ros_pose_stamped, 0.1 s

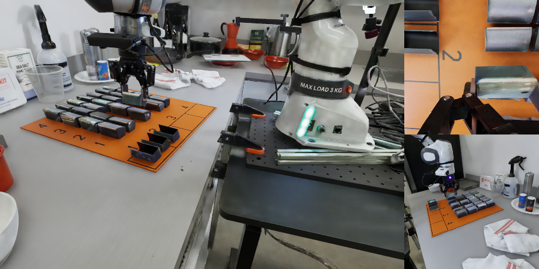R 483 25 92, -3 11 -99, 100 -6 -4, 64. Camera 94 594 350, 25 -83 -50, -95 -32 5
pose: {position: {x: 0.4826, y: 0.0254, z: 0.0919}, orientation: {x: -0.729, y: -0.683, z: -0.026, w: 0.051}}
gripper: {position: 0.0644}

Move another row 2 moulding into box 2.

pose: {position: {x: 0.4395, y: 0.0233, z: 0.0953}, orientation: {x: -0.720, y: -0.673, z: -0.124, w: 0.115}}
gripper: {position: 0.0522}
